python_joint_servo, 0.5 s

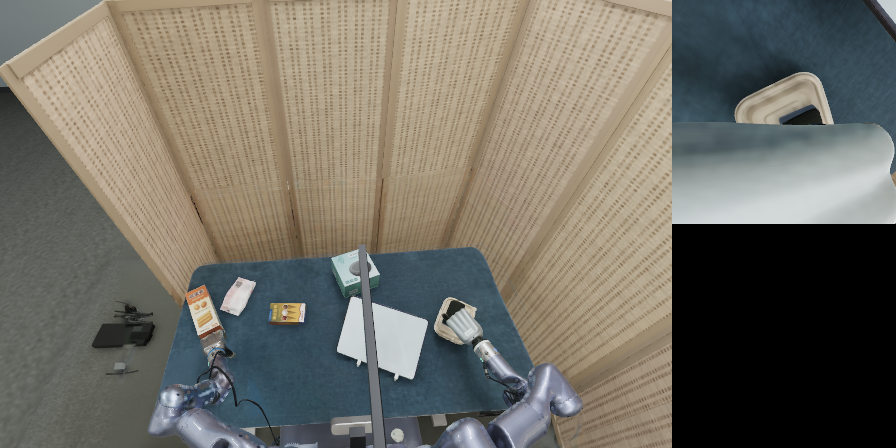R joints 27 -71 0 -71 -88 66 -24, 433 -392 132, 24 6 -97, 78 59 23, 85, tips -30 79 132, -40 152 139, -45 75 100, -54 73 77, -71 74 70. L joints -34 -80 -16 -72 16 46 32, 425 468 30, 18 -31 -93, 83 56 -3, 74, tips -1 83 131, 12 145 150, 22 79 88, 35 79 70, 53 83 64. Camera -86 28 1276, 68 1 -74, -2 -100 -3
right.servo_j([0.466, -1.233, -0.006, -1.232, -1.541, 1.154, -0.412])
right.gripper.move(0.085)
right.move_thumb(-0.030, 0.079, 0.132)
right.move_index(-0.040, 0.152, 0.139)
right.move_middle(-0.045, 0.075, 0.100)
right.move_ring(-0.054, 0.073, 0.077)
right.move_little(-0.071, 0.074, 0.070)
left.servo_j([-0.598, -1.404, -0.280, -1.254, 0.280, 0.794, 0.557])
left.gripper.move(0.074)
left.move_thumb(-0.001, 0.083, 0.131)
left.move_index(0.012, 0.145, 0.150)
left.move_middle(0.022, 0.079, 0.088)
left.move_ring(0.035, 0.079, 0.070)
left.move_little(0.053, 0.083, 0.064)

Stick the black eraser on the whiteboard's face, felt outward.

right.servo_j([0.562, -1.257, -0.035, -1.107, -1.567, 1.057, -0.438])
right.gripper.move(0.082)
left.servo_j([-0.554, -1.414, -0.308, -1.436, 0.368, 0.906, 0.505])
left.gripper.move(0.037)
left.move_thumb(-0.002, 0.091, 0.122)
left.move_index(0.015, 0.129, 0.149)
